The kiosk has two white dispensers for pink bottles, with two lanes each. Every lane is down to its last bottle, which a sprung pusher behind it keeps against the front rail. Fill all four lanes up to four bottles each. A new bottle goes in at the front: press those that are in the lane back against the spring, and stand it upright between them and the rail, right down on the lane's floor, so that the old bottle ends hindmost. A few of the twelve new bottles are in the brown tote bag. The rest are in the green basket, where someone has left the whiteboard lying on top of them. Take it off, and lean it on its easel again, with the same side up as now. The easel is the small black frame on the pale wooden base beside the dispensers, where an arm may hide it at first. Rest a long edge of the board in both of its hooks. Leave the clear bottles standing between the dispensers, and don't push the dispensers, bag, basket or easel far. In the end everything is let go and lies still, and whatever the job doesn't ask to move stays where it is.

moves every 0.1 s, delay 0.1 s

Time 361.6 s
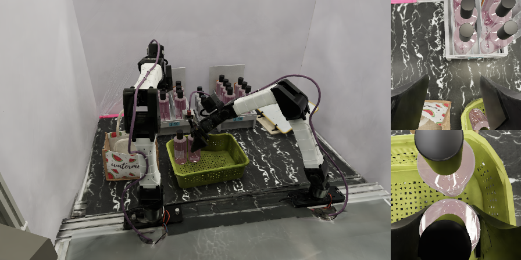C532 R498673495420558486483501599051 L464621528487556581599500516070

R501501502500502499460
hold
hold
hold
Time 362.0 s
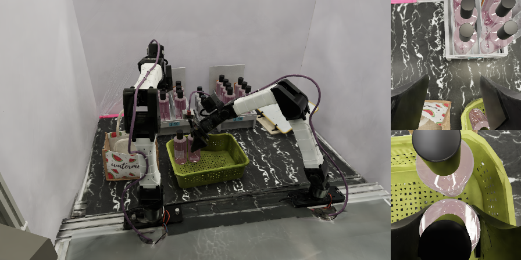C532 R497673495420558486484502599051 L464621528487556581599500516070

hold
R501489500
R501477500
R501463500
R501449500
R499438501
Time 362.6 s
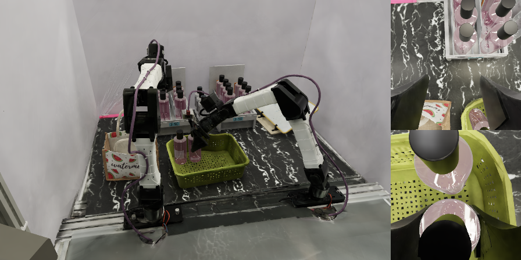C532 R499673495422562487486503599051 L464621528487556581599500516070

R495434501502498506490
R494432502503498508490
R496435501503498509490
R498436501504499509490
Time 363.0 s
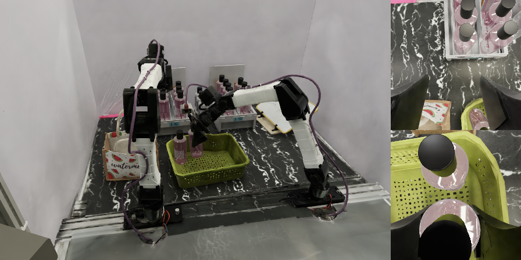C532 R499667496425565487487506599051 L464621528487556581599500516070

R497436502504499510490
R497437503505499511490
R495437503505499511490
R495439503505499512490
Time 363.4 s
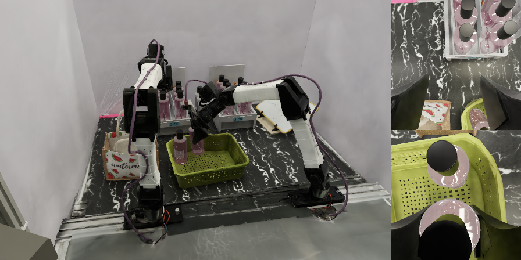C532 R500663495426566487488507599051 L464621528487556581599500516070

R495440503505499512490
R495440503505499512490
R495441503505499512490
R494442503505498512490
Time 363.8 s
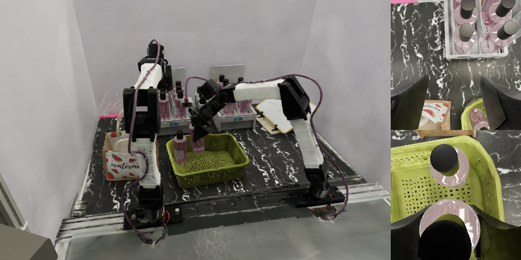C532 R500660495427567487488507599051 L464621528487556581599500516070

R494445503505498512490
R495448502505498512490
R494450501505498512490
R494451501505498512490
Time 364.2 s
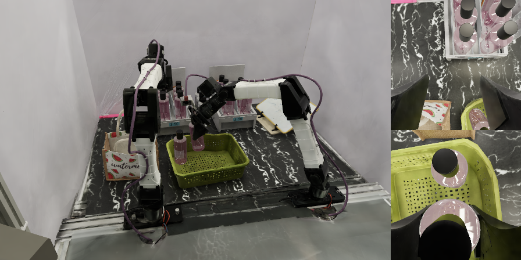C532 R500658496427567487488507599051 L464621528487556581599500516070

R494451502505498512490
R494454502504498512490
R495463500503498510490
R497480499501498506490
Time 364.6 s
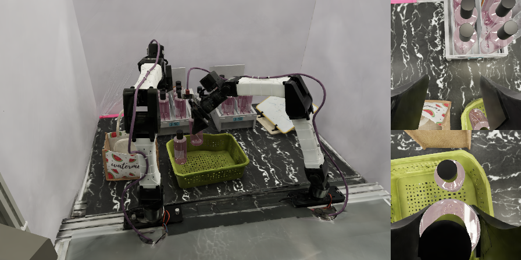C532 R499649496422562489488502599051 L464621528487556581599500516070

R498498500
R497509501
R497511502
R498511502
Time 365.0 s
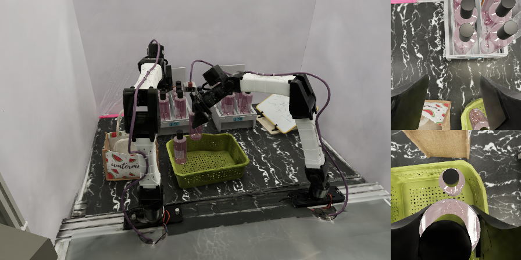C532 R499643495419558489486500599051 L464621528487556581599500516070

R498511502
R498511502
R499511502
R500509501
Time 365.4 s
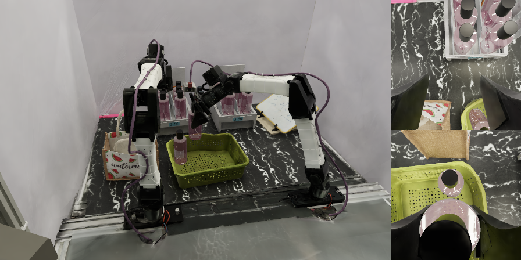C532 R498644496419558489486500599051 L464621528487556581599500516070

R501505500
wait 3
R512491504500504500490
R522481509500508499490
R526477511500510500490
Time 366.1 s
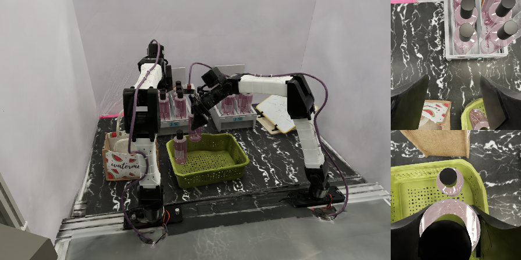C532 R499646497420559488487502599051 L464621528487556581599500516070

R536472513501514500490
R543471513502516500490
R548475514502518500490
R536481512502514500490
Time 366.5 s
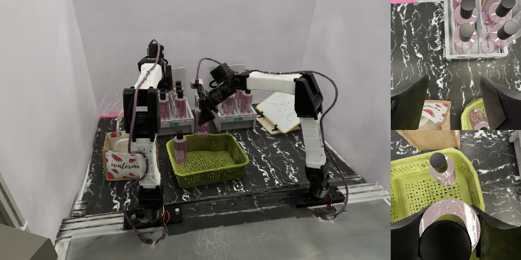C532 R508641501419559497498503600051 L464621528487556581599500516070

R535486516502516500490 L501501498500503500500
R535488518502517500490 L503502496500505500500
R539490519502519499490 L504503494500507500500
R542485523502522500490 L507505489500513501500
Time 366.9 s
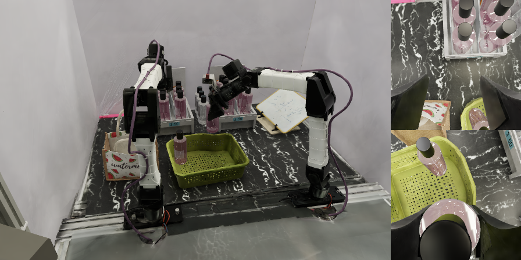C532 R519639505420560508513503599051 L464622527488557581599499515070

R542481527504525501490 L509505485500519501500
R532484521504521501490 L509503486501518501500
R530487523504523501490 L512503485501521501500
R528489526503525501490 L516504484501524501500
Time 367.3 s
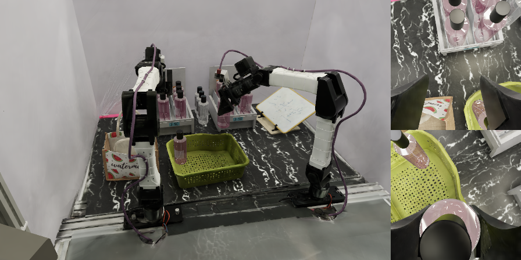C532 R530636511424560524532503595051 L466624523499558581600499502070

R529492531503528501490 L518508481501528500500
R529491534504531502490 L519509479500530500500
R528490536505532502490 L519510480500532500500
R528489536506533502490 L521511480500533500500
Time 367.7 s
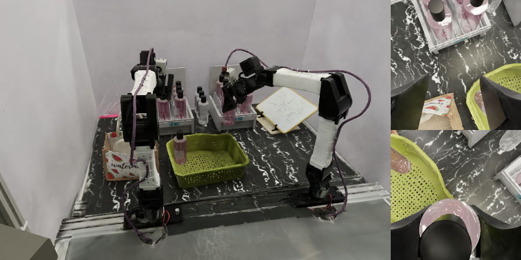C532 R537637518432561540553503585051 L469625518517557580598499480070

R531488538506533503490 L521515480499533500500
R535488540507534503490 L521518479498533500500
R540489542507534502490 L522517477498533500500
R543488542507534502490 L522519475497533499500
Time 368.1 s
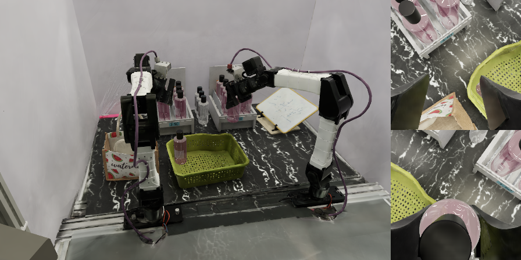C532 R544637528444560558573503568051 L472627514537557574589501454070

R533488532507526501490 L519518479496526499500
R533490532507525501490 L520519475495525498500
R534492533506525500490 L522519471495525498500
R531493530506523500490 L520516473495521498500
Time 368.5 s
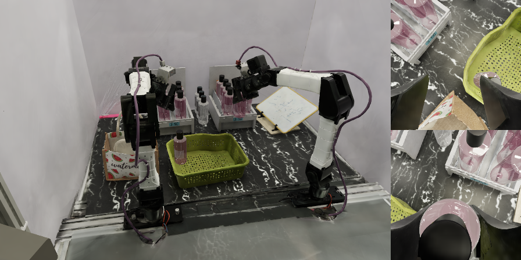C532 R553636536459557571587502549051 L476630509552557563576503435070

R533496532506523500490 L522517466495522497500
R531496531506522499490 L523517463495521497500
R528496530506521500490 L525517459494521497500
R526498527505517499490 L524516462495518496500
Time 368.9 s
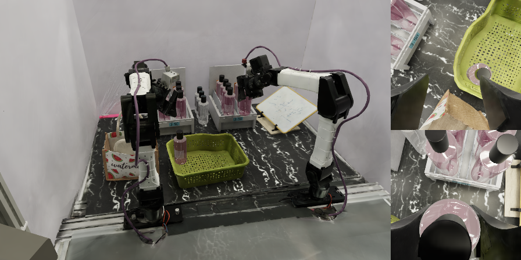C532 R561637543472557577594501534051 L480634503561559552563503422070

R522498524506514499490 L522513468497514496500
R518497521506511499490 L521513473497512496500
R515496518506509500490 L520511477497510496500
R513498515505508499490 L517509481497509496500
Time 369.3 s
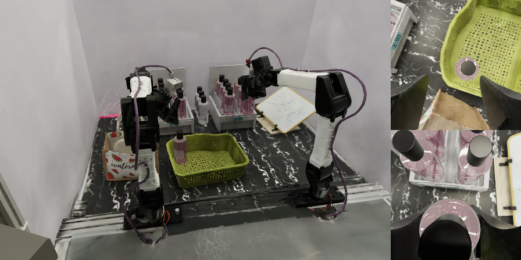C532 R566639547479556580597501525051 L483637496566560545555503416070

R511500512504507499490 L514507484496507495500
R511503511503506498490 L513507487497505495500
R511505510503505498490 L513509489496504495500
R512507510503505498490 L513511489496504495500
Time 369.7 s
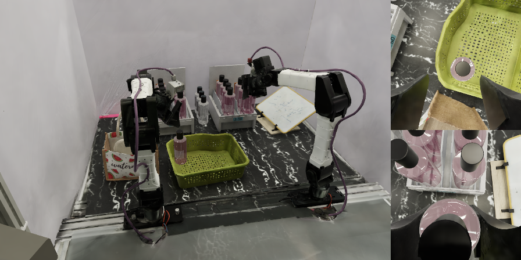C532 R568639549480554582597502523051 L485639494567561543552503415070

R511507510503505498490 L512509492497504495500
R508504508503504498490 L510506494498503495500
R506501507503503498490 L510503494498503496500
R505500506503503498490 L510501493498503496500
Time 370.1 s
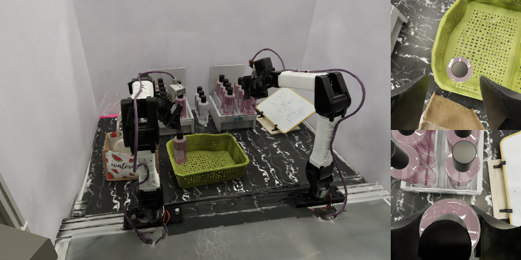C532 R569641551481554582598502522051 L486642494567561542551502414070

R505500506502503498490 L510500492498503495500
R505501505502503498490 L509501492497503495500
R505501505502503498490 L508501492497502495500
R505500505502503498490 L507501493497502496500
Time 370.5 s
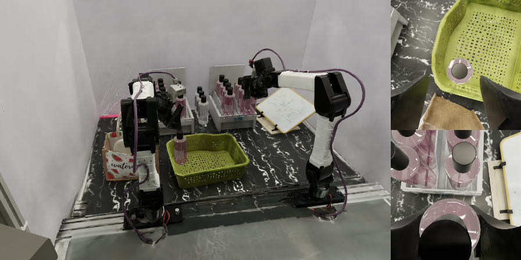C532 R569641551481554582598502522051 L486642494568560542550503414070

R505500504502503498490 L506501493497502497500
R505500503501503498490 L504501495497501498500
R504500501 L503501495
R502500500 L501501497
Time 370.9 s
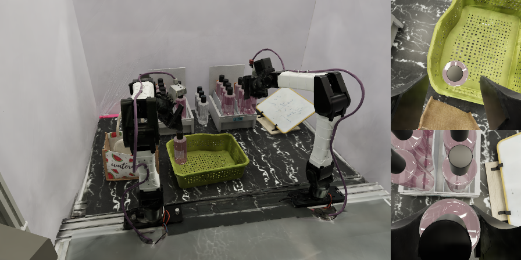C532 R570641552483553583598500519051 L488642493571559540549500413070

hold
hold
hold
hold
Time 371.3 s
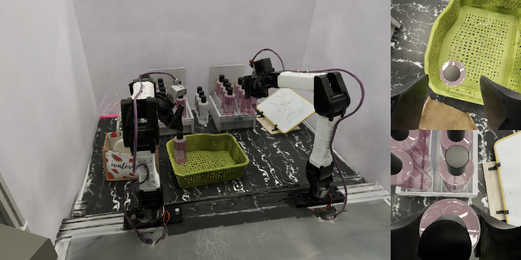C532 R571641552485553584598500518051 L488642492571559539549499413070

hold
L502503510503499500500
L505506520506498501500
L508520524507498501500
L508531525508498501500
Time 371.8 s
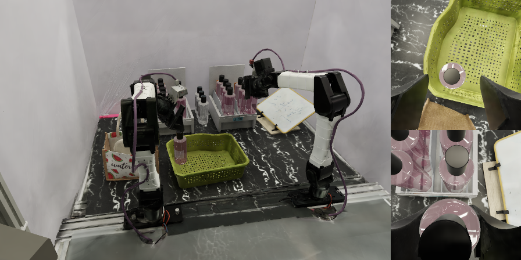C532 R571641552485553584598500518051 L490644493572558539548499413070

L502528522507498502500
L499530521507498503500
L499532521507498503500
L499534517505498503500
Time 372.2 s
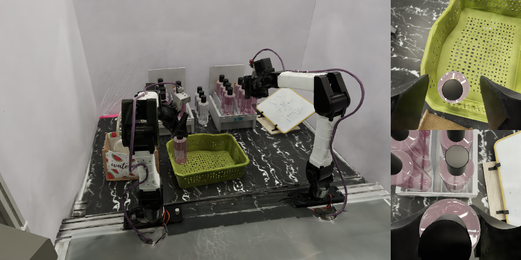C532 R571641552485553584598500518051 L493652495573556540548501412070

L499540513502498503500
L498540512501498504500
L497531512502498504500
L497527507500498504500
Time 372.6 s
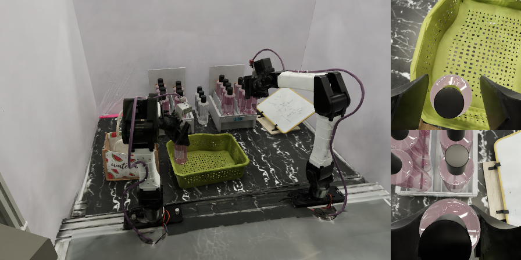C532 R571641552485553583598499518051 L495664495573556538547499412070

L495520505499498503500
L495515505500498503500
L495513505500498503500
L495509506500498503500
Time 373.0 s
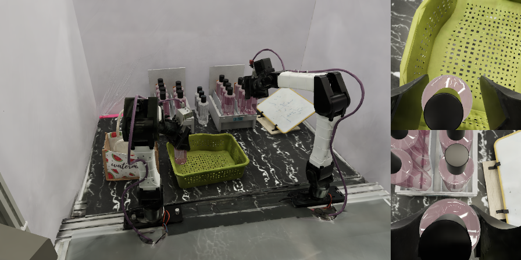C532 R571641552485553583598499518051 L495668494573557537547497412070

L495507507501498503500
L495507507501498503460
L495507507501498503460
L495507505500498503460
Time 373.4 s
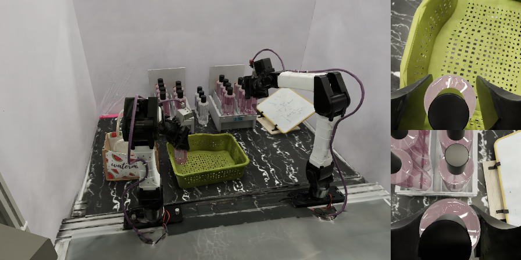C532 R571641552485553583598499518051 L495669495573557538547498412055

L496507503499498503460
L496506502499499503460
L496506501499499503460
L496506501
